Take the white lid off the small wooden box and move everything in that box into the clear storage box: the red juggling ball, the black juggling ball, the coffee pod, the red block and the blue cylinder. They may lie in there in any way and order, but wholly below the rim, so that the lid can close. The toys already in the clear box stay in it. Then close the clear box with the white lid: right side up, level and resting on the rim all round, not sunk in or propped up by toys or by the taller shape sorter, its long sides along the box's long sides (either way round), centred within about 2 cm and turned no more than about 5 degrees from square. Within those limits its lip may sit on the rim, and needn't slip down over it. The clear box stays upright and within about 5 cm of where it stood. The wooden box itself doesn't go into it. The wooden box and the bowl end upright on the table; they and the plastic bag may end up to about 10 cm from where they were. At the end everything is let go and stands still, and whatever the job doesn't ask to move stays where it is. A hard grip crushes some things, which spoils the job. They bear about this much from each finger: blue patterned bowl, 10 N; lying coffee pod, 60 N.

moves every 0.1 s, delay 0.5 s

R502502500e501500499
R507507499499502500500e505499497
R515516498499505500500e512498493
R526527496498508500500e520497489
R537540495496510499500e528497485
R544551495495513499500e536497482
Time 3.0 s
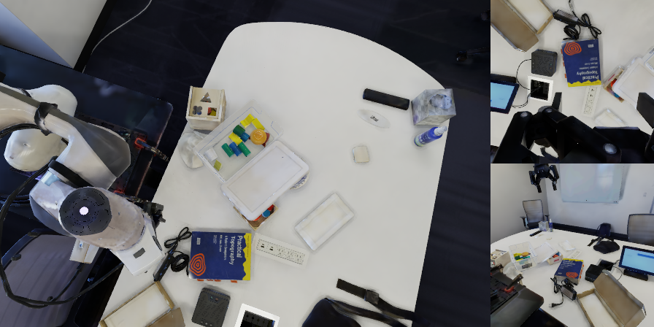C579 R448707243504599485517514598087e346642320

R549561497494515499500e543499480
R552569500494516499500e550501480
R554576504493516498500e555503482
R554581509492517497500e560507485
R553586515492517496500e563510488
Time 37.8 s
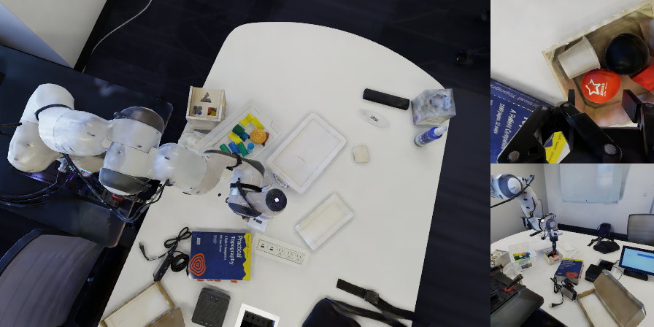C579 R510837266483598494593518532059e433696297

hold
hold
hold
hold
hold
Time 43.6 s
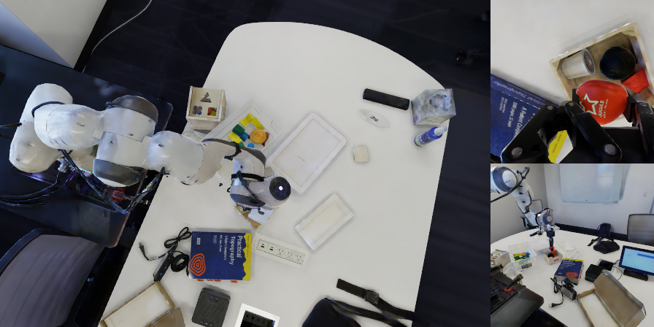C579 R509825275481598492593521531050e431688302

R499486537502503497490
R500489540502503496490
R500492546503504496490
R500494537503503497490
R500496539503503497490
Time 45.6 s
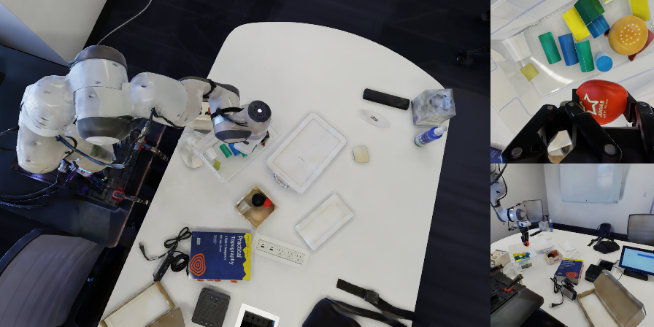C579 R504817332492600496596509526050e423672323

R508541526503504497490
R510551516503504497490
R511545507503504498490
R514542502502503498490
R517536501502503498490
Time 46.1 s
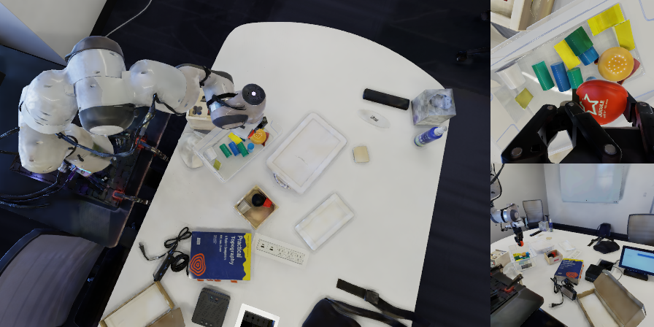C579 R503818347496600497597505525050e424673328

R519532501501503498490
R519529501501503499490
R519527501501503499490
R519524502501503499490
R518521502501503498490
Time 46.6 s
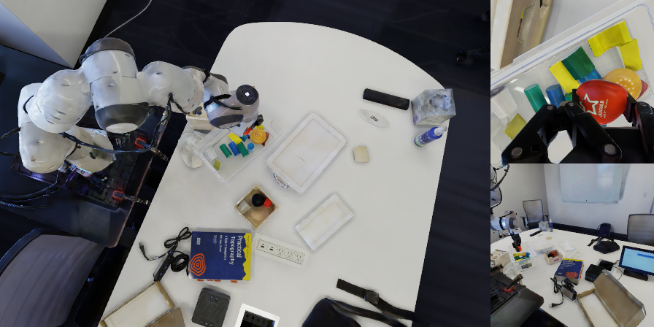C579 R501832350498600499597502523050e428680331

R517519501501503498490
R517518501
R516514500
R516512500
R514507500500502499514
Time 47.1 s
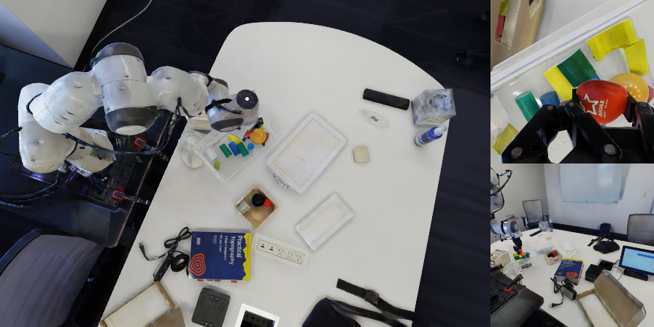C579 R502839351499600500597501523050e431685331

R512504499500502499511
R512504499500502500511
R511504499500502500505
R511504499
R511504499
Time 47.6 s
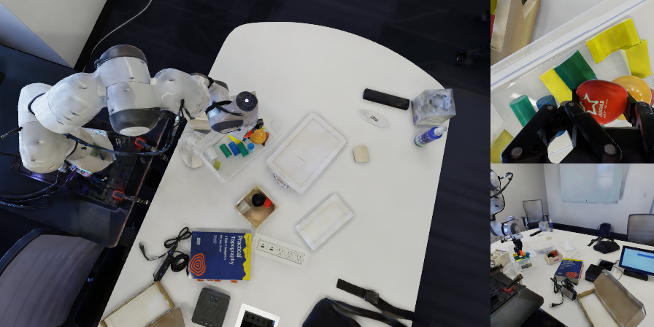C579 R502841351499600500597501522050e432687331

R511504499
R511504499
R510505500
R507505501
R504506501
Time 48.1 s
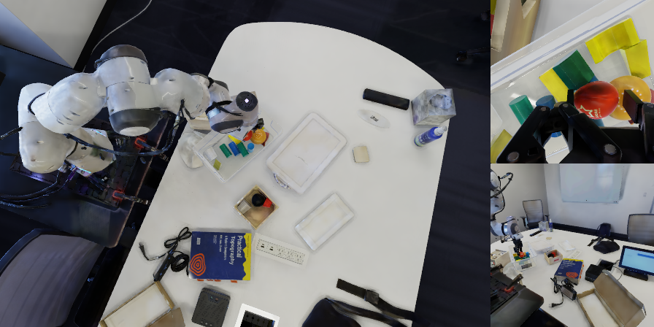C579 R502842351499600500597501522060e432688331

R502505500
R501503499
R501502499
R501502498
R501502498
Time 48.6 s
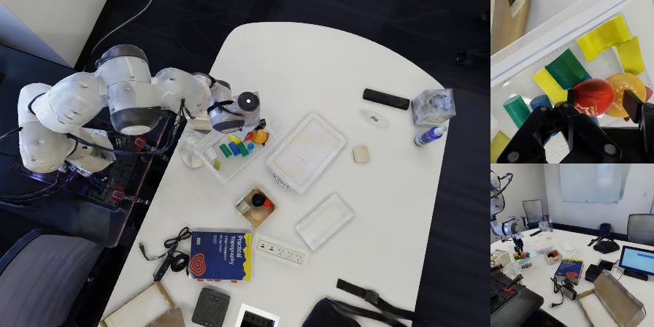C579 R505842351500600500598500520060e432688332

hold
hold
hold
hold
R500498501
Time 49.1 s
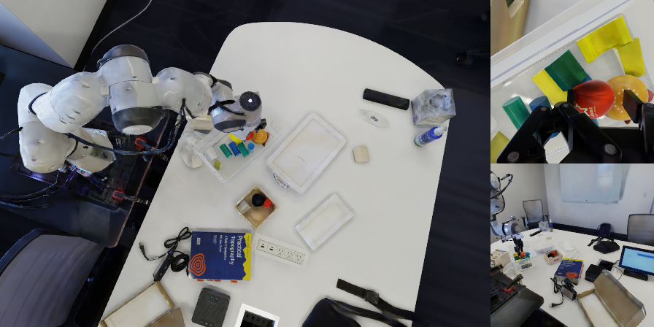C579 R505842351499600500598501521060e433689332

R500498501
R500498501
R499498501
R495493500
R491488499
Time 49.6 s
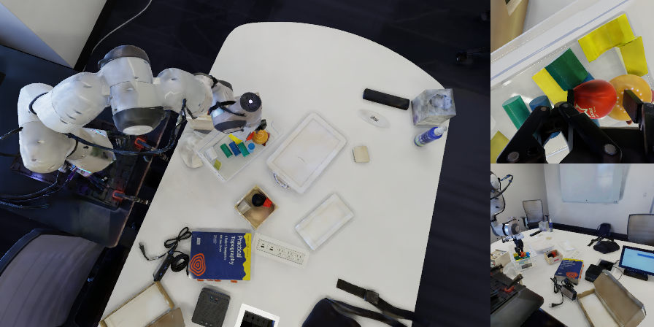C579 R505843350499600500598501521060e432689332

R491465499
R490442499
R489426492501496499500
R485417485501492500500
R482433472502485501500
R481454462503480501500
R482475456503476501500
R484490454503474501500
R487497456503473500500
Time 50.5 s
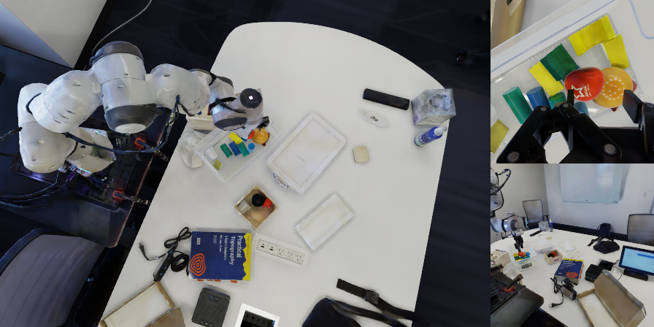C579 R509829350503600501597497524060e429682330

R491497459503473499500
R494497461503472499500
R496497462503472498500
R497499462503472498500
R497501462503472498500
